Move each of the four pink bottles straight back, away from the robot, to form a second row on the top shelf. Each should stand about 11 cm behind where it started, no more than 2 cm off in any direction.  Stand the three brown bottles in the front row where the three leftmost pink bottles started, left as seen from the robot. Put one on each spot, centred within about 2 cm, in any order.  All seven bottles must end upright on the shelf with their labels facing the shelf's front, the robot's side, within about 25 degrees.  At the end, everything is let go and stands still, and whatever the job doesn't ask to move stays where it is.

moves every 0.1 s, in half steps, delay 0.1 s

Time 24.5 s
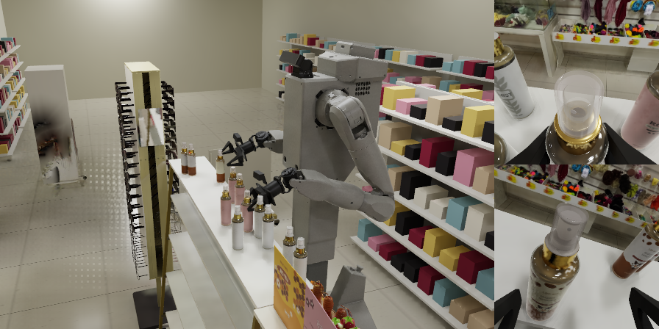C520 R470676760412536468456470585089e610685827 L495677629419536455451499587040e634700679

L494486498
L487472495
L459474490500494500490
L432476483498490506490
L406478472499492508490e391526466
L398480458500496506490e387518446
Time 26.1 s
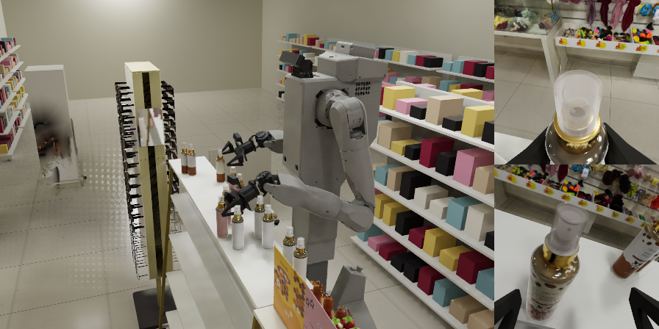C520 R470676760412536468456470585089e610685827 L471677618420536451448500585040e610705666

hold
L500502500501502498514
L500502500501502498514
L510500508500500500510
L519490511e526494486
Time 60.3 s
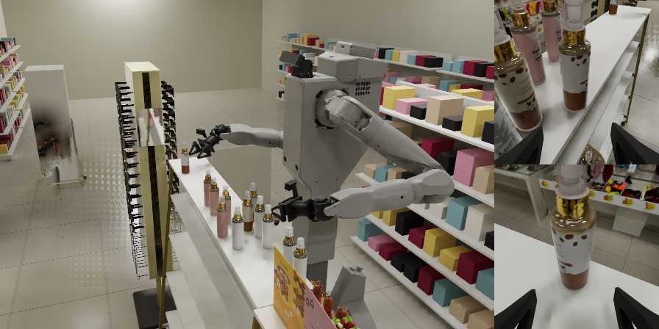C520 R430684791437540433428501569064e568685848 L523679633427528563565500576056e667657625

R441484444
R448482454
R462484468
R479488486499500502466
R490494499500500500466
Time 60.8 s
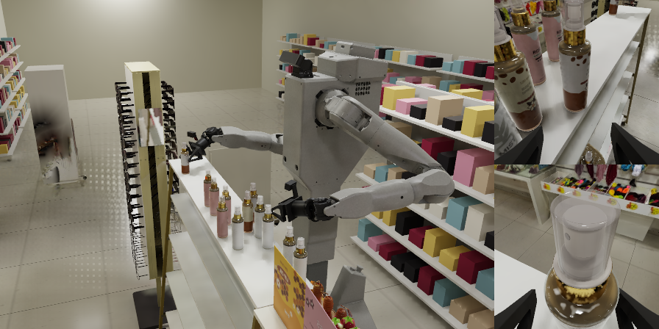C520 R420682780437539432427501568057e556688844 L523679633427528563565500576056e667657625

R498496499500498500480
R500498500500498500489
R500498500500500500490
R498498499500500500490
hold
R505484491
R510470482500498500490
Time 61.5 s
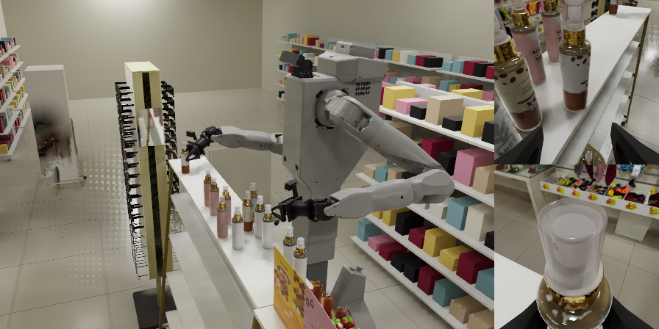C520 R419682780437539433427501568041e555688844 L523679633427528563565500576056e667657625

R527468452500492500490
R539464425499486504490
R554470400499482504490
R558478393499484504490
R560484394499484504490e498504495
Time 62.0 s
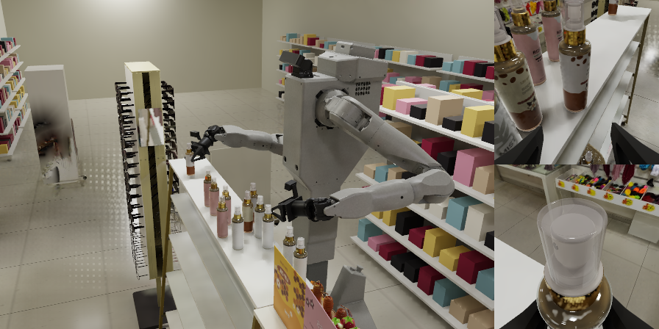C520 R428679764445541428421501561041e554689843 L523679633427528563565500576056e667657625

R561484392497484503490e494504494
R561484396499484504490
R561480398499486504490
R561480396497486503490
R561480396497486503490
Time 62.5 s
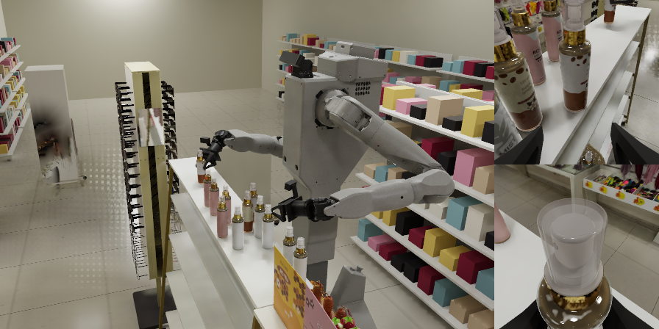C520 R445679737455542421413502550041e554691839 L523679633427528563565500576056e667657625

R564482395497486503490e481512474
R563478397496488505490e478512473
R563480399498488506490
R562480401497488503490
R563478399497490503490
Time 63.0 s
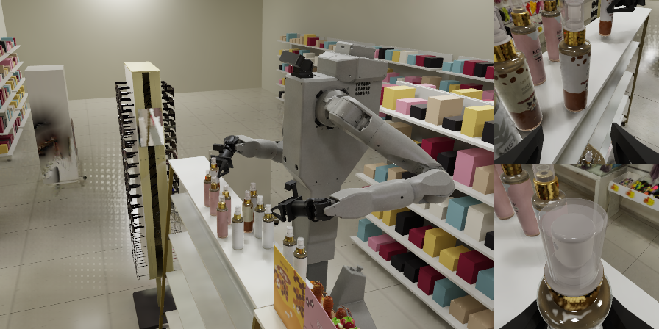C520 R463679711465542416408502539041e550695831 L523679633427528563565500576056e667657625

R563478397497490503490
R566476396494490504490e478520442
R563476397494492504490e479518440
R559484402497492503490
R556488405495492502490
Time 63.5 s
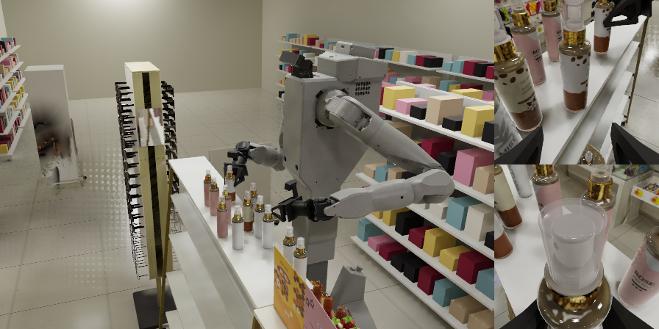C520 R481679685473542413405501531041e548700818 L523679633427528563565500576056e667657625

R543500426495496502490
R529512447497498501490
R512514470e496502492
R503514486e491496507
R496508499
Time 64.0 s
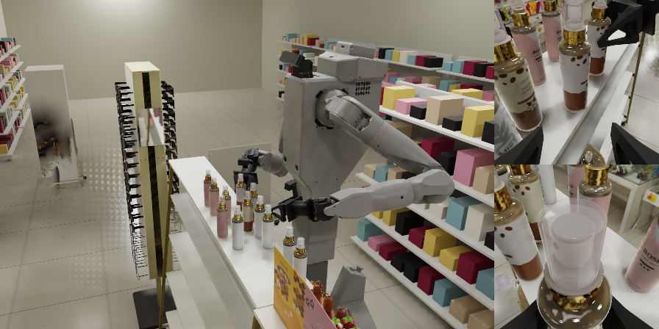C520 R491682670475540412404501527040e548703808 L523679633427528563565500576056e667657625

R496504501
R496502501
R496502501
R496502501
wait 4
R499502502500500500522
R499502502500500500522
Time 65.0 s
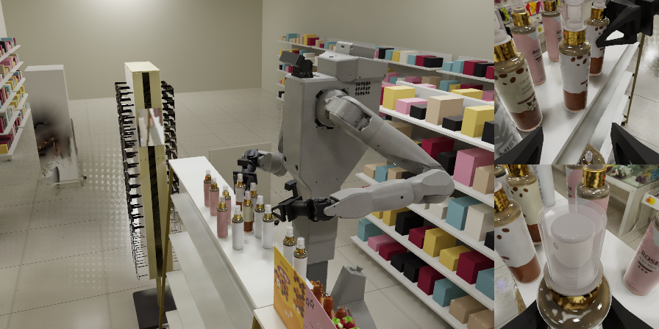C520 R490682670475539411404501528043e547703809 L523679633427528563565500576056e667657625

R504498512500500500515
R510492520
R517492548e504482561
R524494572e516474588
R528492596
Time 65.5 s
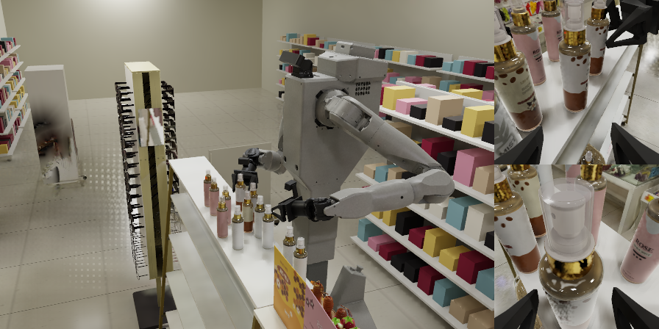C520 R491682676475540412404501528061e548701815 L523679633427528563565500576056e667657625

R533490605
R537490583
R535494559
R520494528e506476542
R510494508e497488520
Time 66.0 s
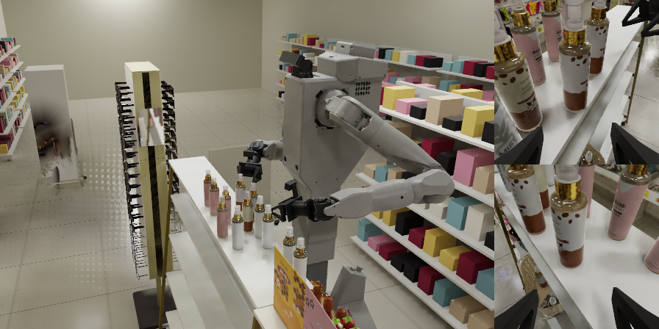C520 R497681696474541412404501529061e555692837 L523679633427528563565500576056e667657625

R502492501
R503490497
R503490497
R503492497
R503494497
R503496499
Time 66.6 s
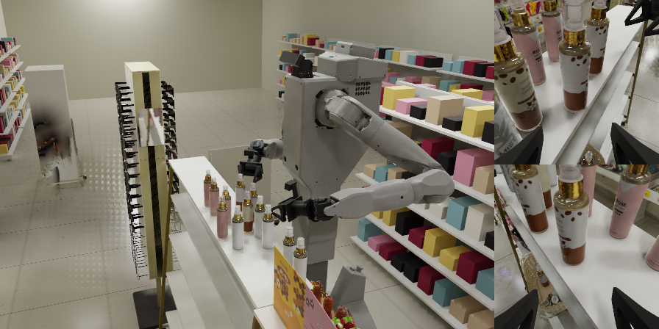C520 R497681697475540412404501528061e555691839 L523679633427528563565500576056e667657625

hold
hold
hold
hold
hold
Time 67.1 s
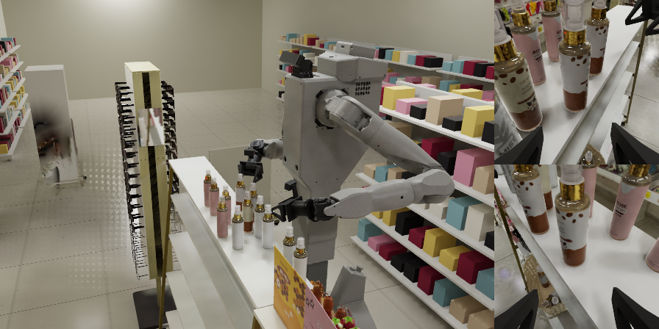C520 R497680697475540412404501528061e555691839 L523679633427528563565500576056e667657625

hold
hold
hold
hold
hold
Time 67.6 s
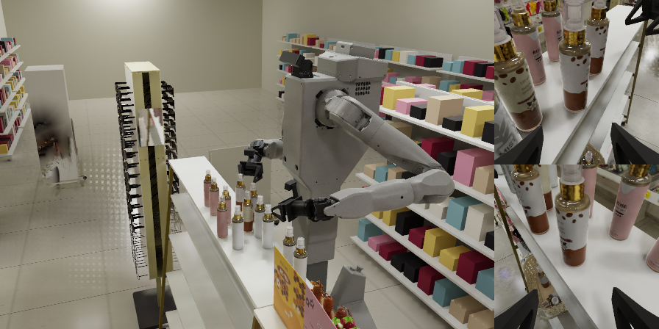C520 R497680697475540412404501528061e555691839 L523679633427528563565500576056e667657625

hold
hold
hold
hold
hold
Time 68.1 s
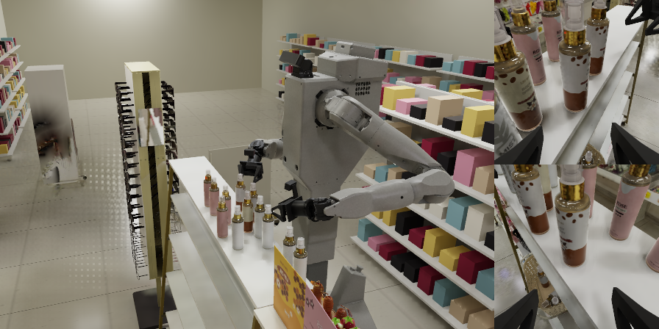C520 R497680697475540412404501528061e555691839 L523679633427528563565500576056e667657625

done
